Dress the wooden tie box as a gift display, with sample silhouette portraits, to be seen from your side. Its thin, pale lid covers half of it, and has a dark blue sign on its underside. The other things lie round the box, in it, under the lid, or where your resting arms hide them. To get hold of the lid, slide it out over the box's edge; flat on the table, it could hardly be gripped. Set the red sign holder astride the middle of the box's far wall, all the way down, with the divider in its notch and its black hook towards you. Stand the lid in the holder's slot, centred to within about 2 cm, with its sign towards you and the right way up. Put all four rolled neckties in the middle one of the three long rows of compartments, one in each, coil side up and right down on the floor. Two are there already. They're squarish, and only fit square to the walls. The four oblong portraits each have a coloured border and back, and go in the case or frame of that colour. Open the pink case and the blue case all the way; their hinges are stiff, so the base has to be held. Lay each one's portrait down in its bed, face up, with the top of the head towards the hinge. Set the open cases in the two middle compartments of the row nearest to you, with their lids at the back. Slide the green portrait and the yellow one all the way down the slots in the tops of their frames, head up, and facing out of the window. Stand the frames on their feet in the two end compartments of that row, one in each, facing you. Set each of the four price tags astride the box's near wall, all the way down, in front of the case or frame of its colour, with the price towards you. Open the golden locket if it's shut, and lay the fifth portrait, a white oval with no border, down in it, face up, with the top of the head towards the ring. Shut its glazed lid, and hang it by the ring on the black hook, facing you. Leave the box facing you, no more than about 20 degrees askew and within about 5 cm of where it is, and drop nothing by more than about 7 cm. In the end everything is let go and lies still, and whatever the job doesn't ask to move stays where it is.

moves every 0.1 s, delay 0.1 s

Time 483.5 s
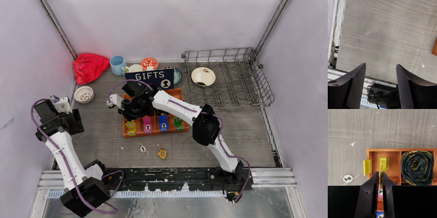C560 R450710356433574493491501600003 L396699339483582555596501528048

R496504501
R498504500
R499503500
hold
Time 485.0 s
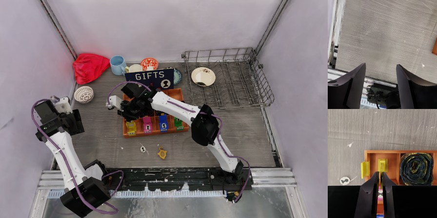C560 R449712357434575494490500599003 L397699339484582555596501528048

hold
R499499501
hold
hold
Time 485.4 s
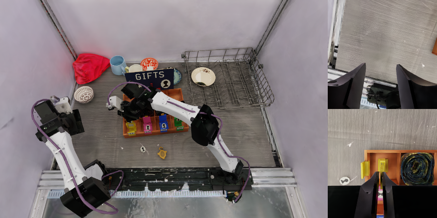C560 R449712357434575494490500599003 L397699339484582555596501528048

hold
hold
hold
R500501500
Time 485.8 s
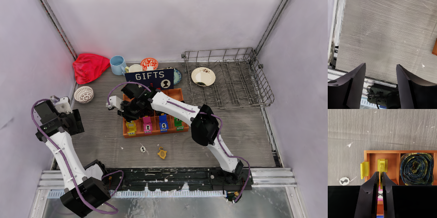C560 R449712357434575494490500600003 L397699339483582555596501528048

R500503500
R500505500
R499506500
R499505500
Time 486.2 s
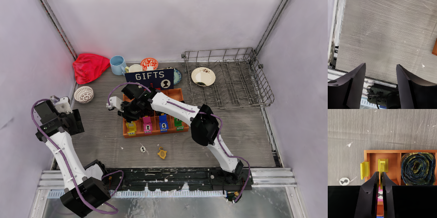C560 R449714357434575494491500600003 L396699339483582555596501528048

R499505500
R499503500
hold
R499498500
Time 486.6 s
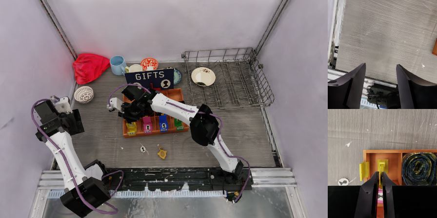C560 R449716357434575494491500600003 L396699339483582555596501528048

R499498500
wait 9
R500502500
R499506500
R499510500
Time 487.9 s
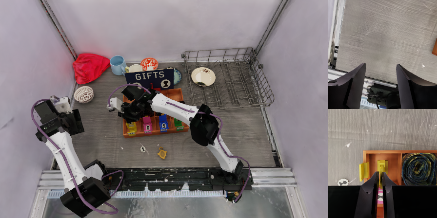C560 R449716357434575494491500600003 L396699339483582555596501528048

R500513500
R500513500
R499512500
R499509501
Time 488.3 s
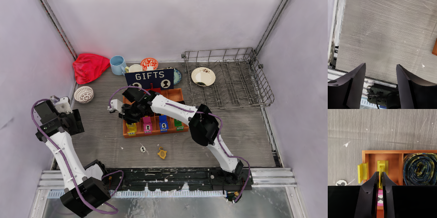C560 R449719356434575494491500600003 L396699339483582555596501528048

R499509501
R499510501
R500511500
R500510500
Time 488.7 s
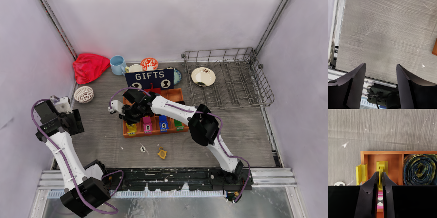C560 R449721357433574494491500600003 L396699339483582555596501528048

R500508500
R500506500
R500505500
R501505500
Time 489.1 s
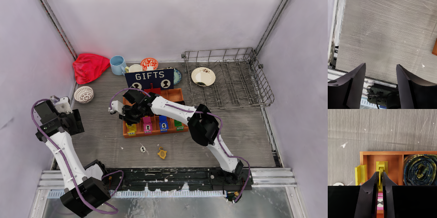C560 R449722357433574494491499600003 L396699339483582555596501528048

R501506500
R501505500
R501505500
R501504500
R501504500
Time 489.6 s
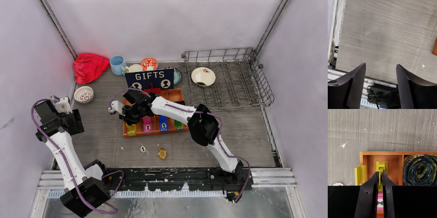C560 R449722357433574494491499600003 L396699339483582555596501528048

R501503500
hold
hold
hold
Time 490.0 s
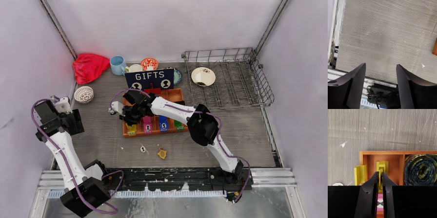C560 R449723357434575494491500600003 L396699339483582555596501528048

hold
R500499500500500500514
R500499500500500500514
R500499500500500500512
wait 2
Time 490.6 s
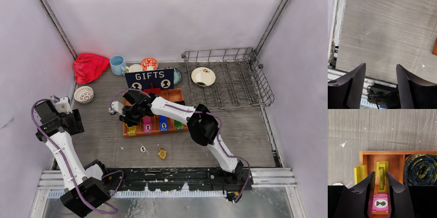C560 R449723357434575494491500600016 L396699339483582555596501528048

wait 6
R499494500
R499489501
R502478499
R504467498
R515470487501498497526
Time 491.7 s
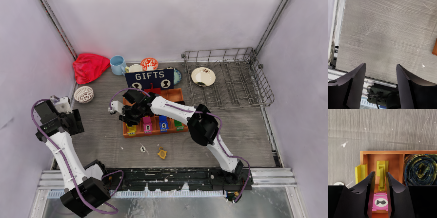C560 R449722357434575494491500600016 L396699339483582555596501528048

R525473476501497495526
R532474468502496493519
R538474463503495493525
R538475464504495493523
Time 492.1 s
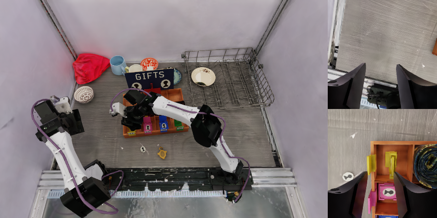C560 R455719351439579491489503599045 L396699339483582555596501528048

R540481467505495493517
R542488469505495492518
R544492470505495492517
R543493471504495492512
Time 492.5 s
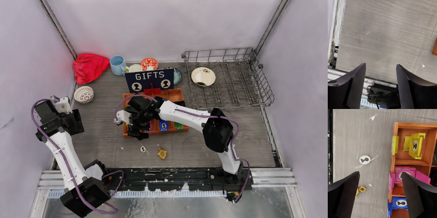C560 R465716340445583490485502599075 L396699339483582555596501528048

R543493472504495492500
R543495473505495493500
R545498473505495492500
R545505475505495492500
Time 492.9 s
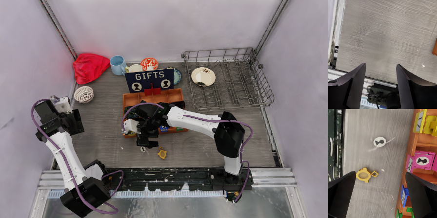C560 R477717332453587489480502598081 L396699339483582555596501528048

R542510478504495493500
R538514482504495494500
R525508489504496497500
R511508496504497500500
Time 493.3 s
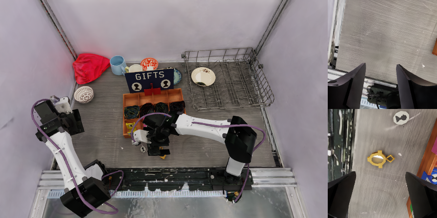C560 R490722324462592488477503597081 L396699339483582555596501528048

R501509501505498503500
R500513502504499503500
R500512501504499502500
R498508502503499503500
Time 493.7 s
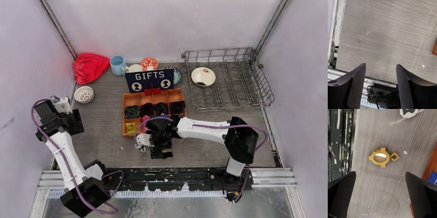C560 R492727323463592488476503597081 L396699339483582555596501528048

R497507502503498503500
R499509501502499502500
R500510500
R501510500
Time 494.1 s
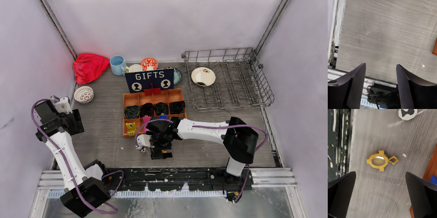C560 R491730323461591490476501597081 L396699339483582555596501528048

R501511500
R501510500
R502508500
R502505500
